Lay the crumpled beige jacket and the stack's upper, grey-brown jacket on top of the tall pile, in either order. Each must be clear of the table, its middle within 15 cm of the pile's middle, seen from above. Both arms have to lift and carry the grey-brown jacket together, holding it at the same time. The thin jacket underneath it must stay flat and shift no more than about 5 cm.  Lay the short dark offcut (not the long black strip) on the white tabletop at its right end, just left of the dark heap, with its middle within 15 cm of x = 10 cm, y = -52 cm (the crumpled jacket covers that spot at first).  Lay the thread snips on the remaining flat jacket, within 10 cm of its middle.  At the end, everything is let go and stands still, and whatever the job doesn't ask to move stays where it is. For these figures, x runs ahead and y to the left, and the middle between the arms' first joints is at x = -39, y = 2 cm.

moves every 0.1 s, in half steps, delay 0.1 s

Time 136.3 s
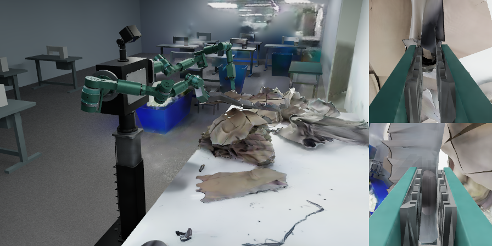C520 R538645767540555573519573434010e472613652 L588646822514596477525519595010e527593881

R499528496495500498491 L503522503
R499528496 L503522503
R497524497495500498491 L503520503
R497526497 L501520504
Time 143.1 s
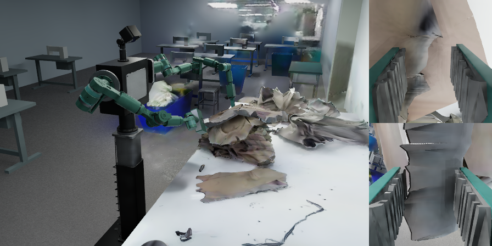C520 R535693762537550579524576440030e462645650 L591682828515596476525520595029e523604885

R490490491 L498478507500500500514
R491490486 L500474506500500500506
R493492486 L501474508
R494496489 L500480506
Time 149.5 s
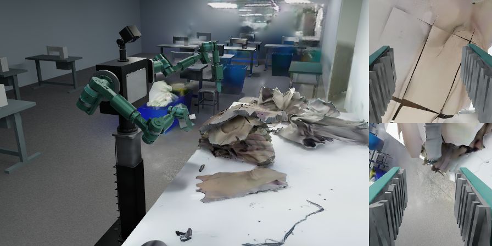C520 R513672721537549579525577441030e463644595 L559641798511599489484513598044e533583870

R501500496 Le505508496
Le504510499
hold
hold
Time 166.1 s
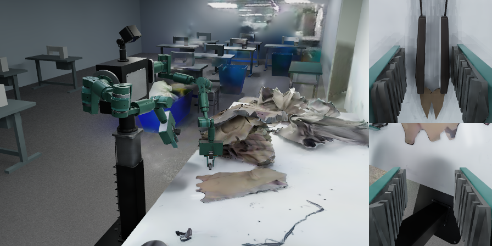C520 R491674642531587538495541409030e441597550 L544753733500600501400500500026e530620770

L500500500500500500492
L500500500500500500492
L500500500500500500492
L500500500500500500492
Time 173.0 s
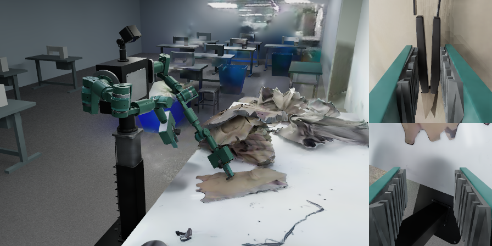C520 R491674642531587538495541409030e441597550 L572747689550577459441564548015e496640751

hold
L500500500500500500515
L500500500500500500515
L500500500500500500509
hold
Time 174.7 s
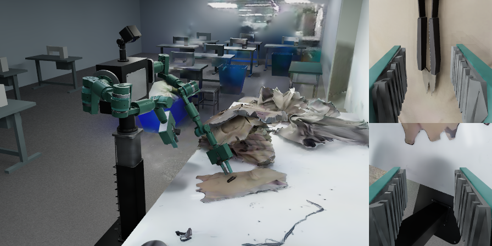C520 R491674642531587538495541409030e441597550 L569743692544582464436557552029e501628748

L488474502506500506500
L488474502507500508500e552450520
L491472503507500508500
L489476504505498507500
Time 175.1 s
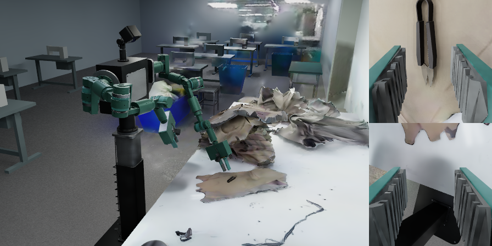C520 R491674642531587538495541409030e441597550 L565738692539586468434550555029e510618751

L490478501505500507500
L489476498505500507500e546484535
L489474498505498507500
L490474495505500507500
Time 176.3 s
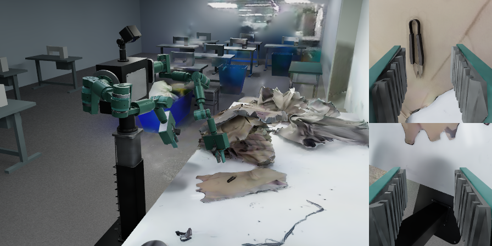C520 R491674642531587538495541409030e441597550 L556723691525595480428532561029e522610759

L486476496506500506500
L490484497e506504506
L490484497502500506500e506504506
L488480496505500507500
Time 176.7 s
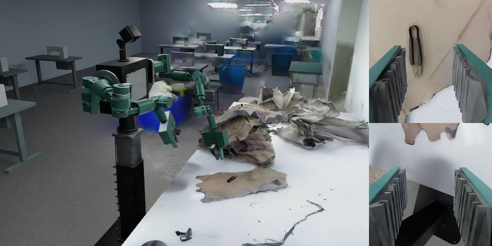C520 R491674642531587538495541409030e441597550 L554719690522596482427528562029e522609760

L486476496506498506500
L490484497
L496496499
hold
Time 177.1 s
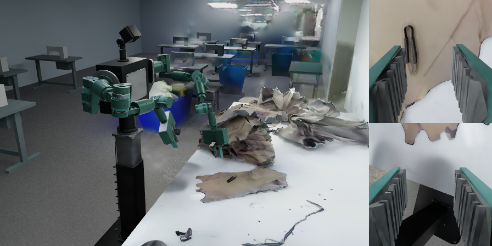C520 R491674642531587538495541409030e441597550 L553716690519597485426524562029e521609759

hold
hold
hold
hold
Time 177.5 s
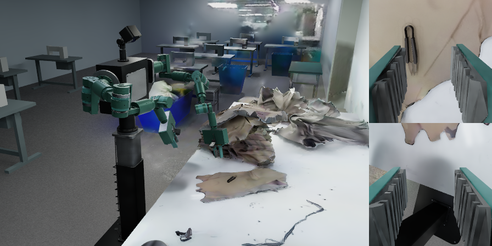C520 R491674642531587538495541409030e441597550 L553716690519597485426524562029e521609759

hold
hold
hold
hold
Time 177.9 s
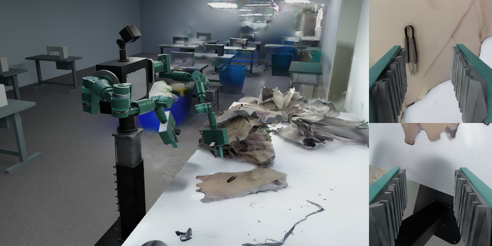C520 R491674642531587538495541409030e441597550 L553716690519597485426524562029e521609759

hold
hold
hold
hold
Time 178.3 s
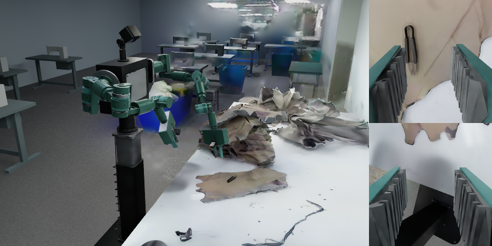C520 R491674642531587538495541409030e441597550 L553716690519597485426524562029e521609759

done
